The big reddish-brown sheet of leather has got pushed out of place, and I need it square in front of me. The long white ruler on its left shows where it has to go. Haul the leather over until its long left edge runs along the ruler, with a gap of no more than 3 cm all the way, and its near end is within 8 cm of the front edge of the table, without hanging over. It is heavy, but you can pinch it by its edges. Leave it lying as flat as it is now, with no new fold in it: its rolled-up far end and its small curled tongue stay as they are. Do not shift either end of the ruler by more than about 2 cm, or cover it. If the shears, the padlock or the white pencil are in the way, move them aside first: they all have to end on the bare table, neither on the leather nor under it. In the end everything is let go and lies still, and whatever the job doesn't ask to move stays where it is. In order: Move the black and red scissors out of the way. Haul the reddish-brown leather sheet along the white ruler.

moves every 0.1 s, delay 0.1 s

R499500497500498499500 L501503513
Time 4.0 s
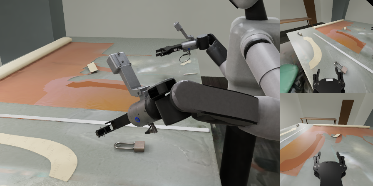C522 R522589617404527506506498600070e633618569 L479591410448559562575498566071e592572384

R498501494500496497500 L501505525499499501500
R498501493500496496500 L503507535499499501500
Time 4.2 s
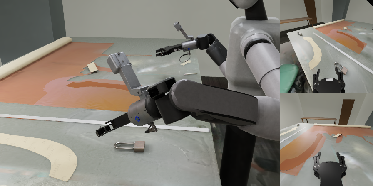C522 R521590616404528505504498600070e634618570 L479592413447559561575499567071e593573384

R497500493500495496500 L504508537499499500500e509503501
R497499492500495497500 L504508538499499500500e507502501
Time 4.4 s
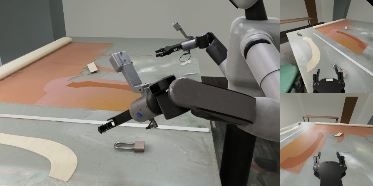C522 R521590615405531502501498600070e634617573 L479593420445559559573500568071e594575385

R498499495501497498500 L504508525
R498500494501497498500 L504507526
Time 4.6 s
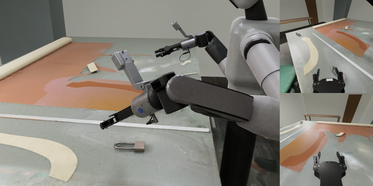C522 R521590614405533499498498600070e634616575 L479595426445560558573500569071e595575385

R498501493500495497500 L502506531499499501500
R498501492500495496500 L504508538
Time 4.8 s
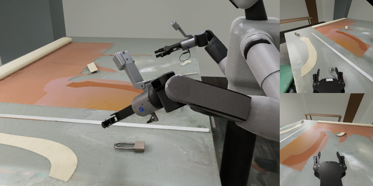C522 R520590612406534496495498600070e634616577 L479596431444560557572501569071e595576385

R499500496500497497500 L504504526
R499500495501496497500 L504505526499501500500
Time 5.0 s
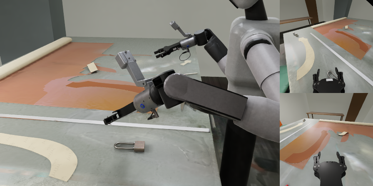C522 R520590611407537494492498600070e634615579 L480598438444560557572502569071e595578386

R499501493501495497500 L502506531
R498500492501495497500 L505507539
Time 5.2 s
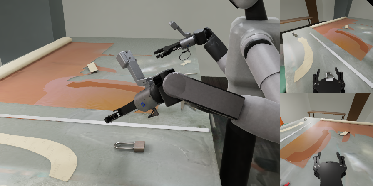C522 R520591610408539491489498599070e634614582 L480599442443561556572503570071e594579387

R499500495500497498500 L503505525
R499500494500497497500 L504505526499502500500
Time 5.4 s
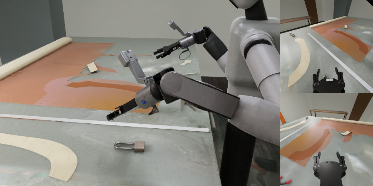C522 R520591608409540488486497599070e634613584 L481600449444561556572503569071e593580387

R499501492500496496500 L503506531
R499501491501495497500 L505507539499503499500
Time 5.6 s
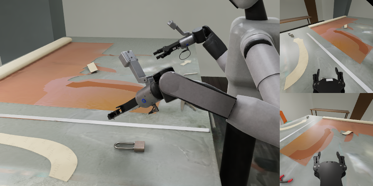C522 R520591607411543486484498599070e634612586 L481602454444561555572503569071e591581388

R499501495501496498500 L504504526
R499501495501496498500e504492514 L504503526499503500500
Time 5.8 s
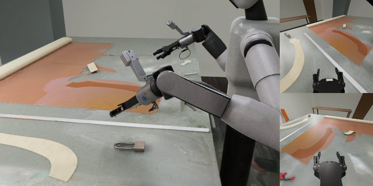C522 R520591605412544484481498598070e634611588 L482603460445562556573503568071e589582388

R499500493501496497500e505490516 L503506532e483494498
R500503493502495496500 L506507539499504499500e479493498
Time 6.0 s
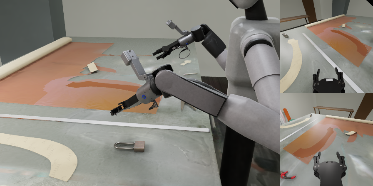C522 R519591604413545481478498597070e635610590 L482604465445562556573503568071e586582388

R500502495501497497500 L505505524498504500500
R500501495501497498500 L504504524499504500500
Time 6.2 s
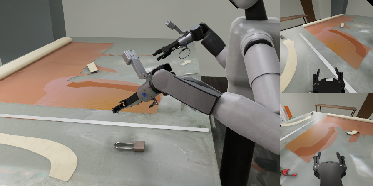C522 R520592603415548479475497597070e635608593 L483606472447563557575503566071e582580388

R500501492501495497500 L503506531499504499500
R500501491501495496500e503488516 L506507538498505499500e471495504
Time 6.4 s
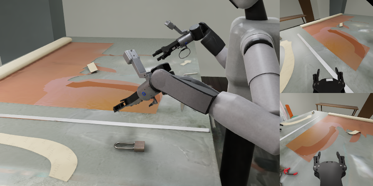C522 R520592601416550477472497596070e635607595 L484607477449564557577504564071e579580389

R500501495501497498500e504490513 L503503525499504500500e479491501
R500502496501497498500 L504503524497506499500
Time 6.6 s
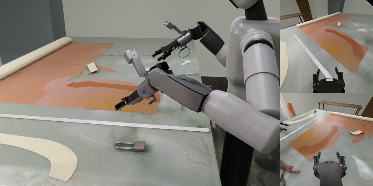C522 R520592599418551475469497595070e636605598 L485609484451565558578504562071e574580390

R501504492501495496500 L504506530496508498500
R501503490501494496500 L505505536496509499500
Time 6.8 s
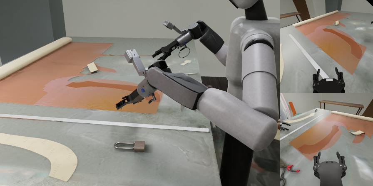C522 R520593598420553473466497594070e636603599 L486610488455567558581504558071e570579391

R501502489502494496495 L506504535494512498500
R501503487502493495495e502482519 L508503535492516497500e459491519
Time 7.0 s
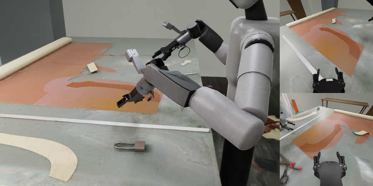C522 R520593596422555470462497593070e636601602 L487612495460570559585505552071e563580394

R502503486503492495500e503479521 L503499525491516498500e461480514
R503505488504492495500 L502498515490515499500
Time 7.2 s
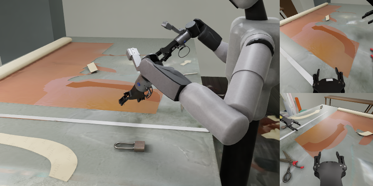C522 R520594593426558466457498590066e636598605 L489613502469575559591505541071e555579398

R503504486503491496500 L501498507489515500500
R503504486503492496500 L502498507490516501500
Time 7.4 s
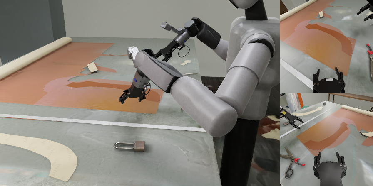C522 R521595590430562463452497587066e636595609 L490614504477580556595507530071e549575400

R503504486503492496500e499479517 L501497506490516501495
R504504485503492496500e500476518 L502497505490516501495
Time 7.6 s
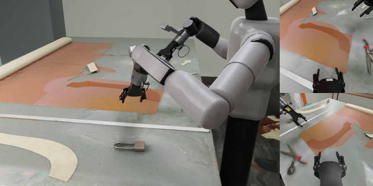C522 R522596586434564460446498584066e635592611 L491614505483584552598509518070e544570402

R505506488504492495500 L501497504491516502494
R505506486504491495500 L502498504492517502500
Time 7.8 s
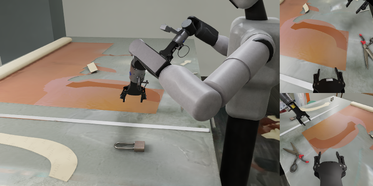C522 R523597583439567458441498581066e635587614 L492614506489587548599510506066e540566405

R505505485504492496495 L502499503492517502500
R505504485504492497495 L502499503492517502500
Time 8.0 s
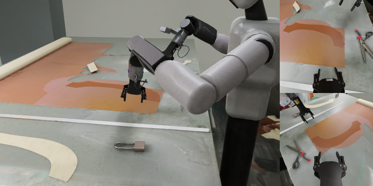C522 R524598580444570456436498577065e634584616 L493614506494590543599511492064e537563407

R506504483503491497500e496480511 L502499503493517503500
R506505484503491497500e496478512 L502499503493517503500e488479511
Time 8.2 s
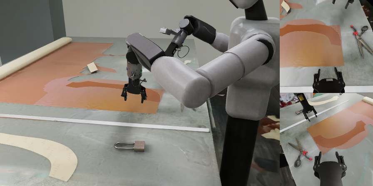C522 R526600576449572454432498573062e633582618 L493614507497592539597512479064e534560410

R507506487505492497500 L502500502494518503495e489478511
R507505485504492497500 L501499501494518503495
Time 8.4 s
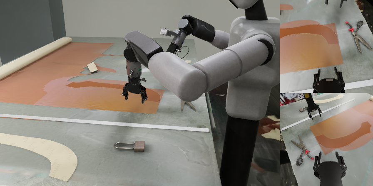C522 R527601573453575453427498569062e632578620 L494614507501594535593512466064e532556412

R508505482504491497500 L501500501495518503494
R508506482504491497500e491486506 L502501503496518502500
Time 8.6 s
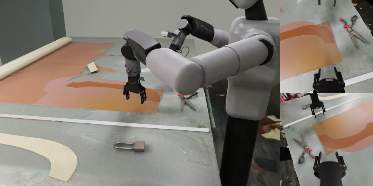C522 R529602570458577452423498564062e630576621 L495614507503595531588512453060e530553414

R508506482503491498495e492485506 L502502502496518502500e492483512
R508506485504491498495 L501502502496518502500e492480512
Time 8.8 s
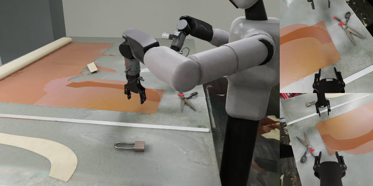C522 R531604566463579451419499559061e628574622 L495614508506596528580512442058e528551416

R509506483504491498500 L500501500496518503500
R509506481504491498500 L501501500496519502500
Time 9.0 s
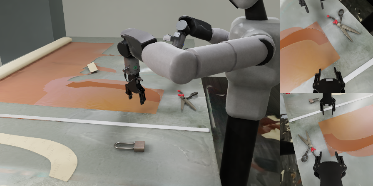C522 R533606563467581451416498554058e626573623 L496615508508597524571511431058e527548419

R510507480504491498500e489490503 L502502501497519501495
R511507480503491498500e490488504 L501502501497518501495
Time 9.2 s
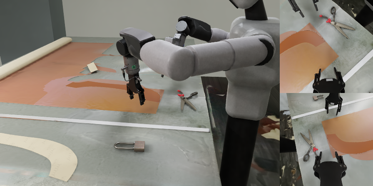C522 R535607559472583451412499548058e624572623 L496615508510597521561510421057e526546421

R511507483504491499500 L501502500497518501495
R511507482504491499500 L500502500497519501500
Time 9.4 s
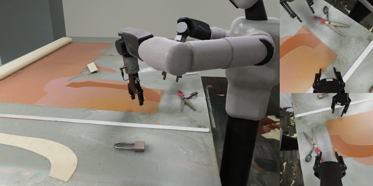C522 R537609555476584452409499543058e622570623 L497616508512598518549509414054e525544424

R513508479504491498500 L500502500497519500500
R513508479504491498500e486492501 L500502499497518500500
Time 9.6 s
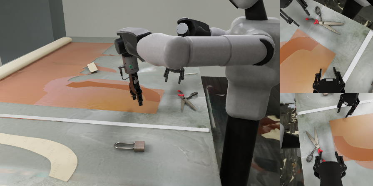C522 R540611552480586453407499537058e620570623 L497616508514598514536508407052e524541427

R513508479503490499495e487489502 L500503499497518500495
R513508482504490499495 L500503499497518499495
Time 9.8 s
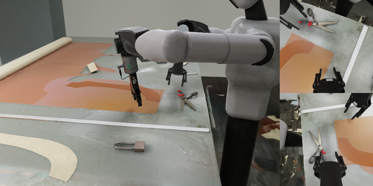C522 R543613547485587454405499531057e617569623 L498617508516598510523506403051e523538430

R513508482504491499500 L500503499497517499495
R511507483503493499500 L499502499497514500500
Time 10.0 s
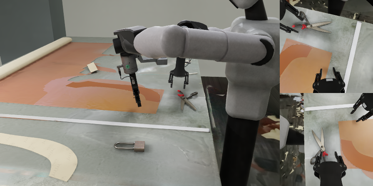C522 R545615544488589456403499524053e614568623 L498618508519598506510504401048e522536434

R509506486502494499500e490492500 L500502500498512500500
R505503492501497500500e494488502 L500501500499506500500
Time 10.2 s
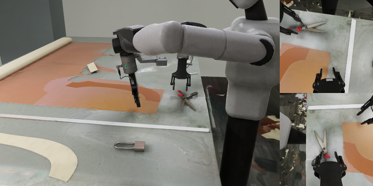C522 R547616541491590456402500520053e612568623 L498618508519598503500503400047e522534437

R503501496501497501500 L500501500499504500500e501486510
R504502495501497500500 L500500499499506500500e502482513
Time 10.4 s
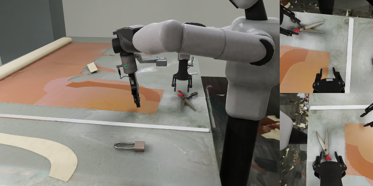C522 R548617539492590457402500517053e611566623 L498619508520598502497503400046e521533439

R505503494501497500500 L498500498498506501500
R505503494501497500500e494492501 L498500499498505500500
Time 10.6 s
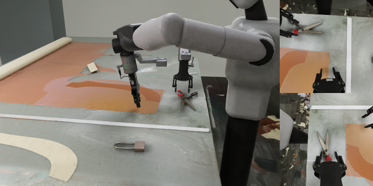C522 R549617538493590457401500515053e610566623 L498619508520598500492502400046e522530441

R504502495e494490501 L500501500499505500500
R503501497502498500500 L500501500499504500500e503486512
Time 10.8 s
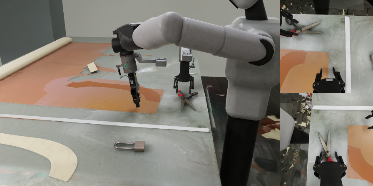C522 R550618537494590457401500514053e609565623 L498618508520598499488501401046e522529442

R503502497 L501501500499504499500e503482514
R503502496501498500500 L497499497498504501500
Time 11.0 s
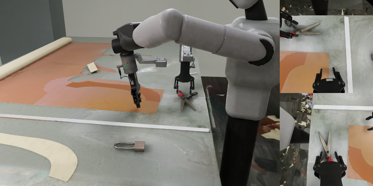C522 R551618536495591458401500513053e608564623 L499619508521598498486501401046e522527444

R501501498 L498500498
Re498494501
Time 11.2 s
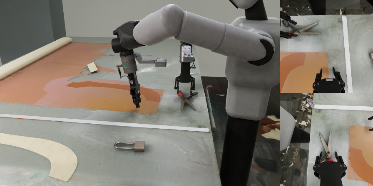C522 R551619536495591459401500511053e607564623 L498619508520598497483500401046e522525446

Re499494501
hold
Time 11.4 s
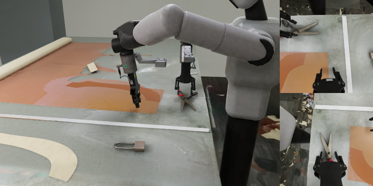C522 R552619535495591459401500511053e607563623 L498619508520598497483500401046e522525446

hold
hold
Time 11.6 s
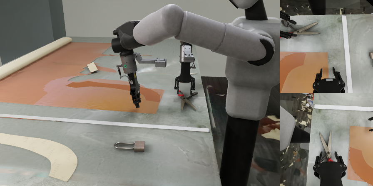C522 R551619535495591459401499511053e607562623 L498619508520598496483500401046e522525446

hold
R500512499
R498524499501500500500
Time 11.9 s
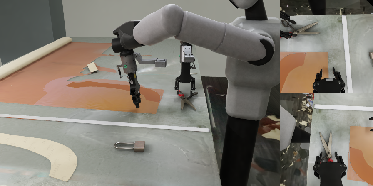C522 R551619535495591459401499511053e607563623 L498619508520598496483500401046e522525446

R501522499
R502513498
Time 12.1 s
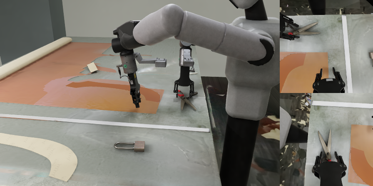C522 R551624536495591460401499511053e607564622 L498619508520598496483500401046e522525446

R501505499500500499460
R501502499500500499460
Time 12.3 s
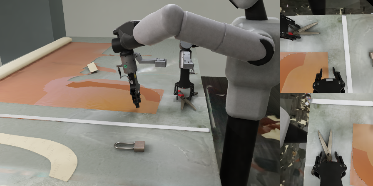C522 R551626535495591460401500511047e607565622 L498619508520598496483500401046e522525446

R500501500500500500460
R500501500500500500474
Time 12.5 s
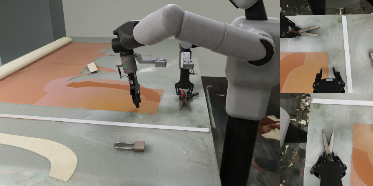C522 R551626535495591460401500511025e607565622 L498619508520598496483500401046e522525446

R501501500500500500478
R501501500500500500478
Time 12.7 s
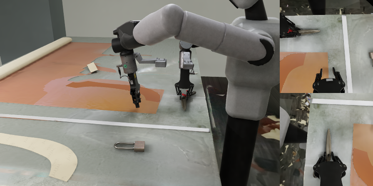C522 R551626535495591460401500511023e607565622 L498619508520598496483500401046e522525446

R500501500500500500478
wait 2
R501494500
R500487500
